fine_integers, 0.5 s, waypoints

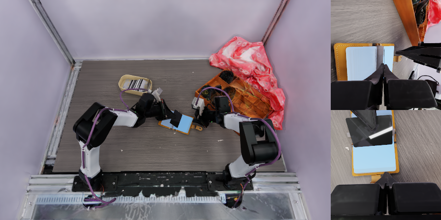R 304 -166 29, 32 75 -57, 91 -41 -2, 0. L 327 -59 44, 37 -80 -47, -18 -56 81, 1. Camera -158 -29 966, 49 1 -87, -1 -100 -2
30449,-16560,2930,-20203,-12984,-10395,0,32681,-5922,4372,21059,224,5198,52

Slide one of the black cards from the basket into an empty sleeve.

30472,-16347,1611,-20255,-13067,-10416,0,32575,-5569,3905,20910,-67,5017,0
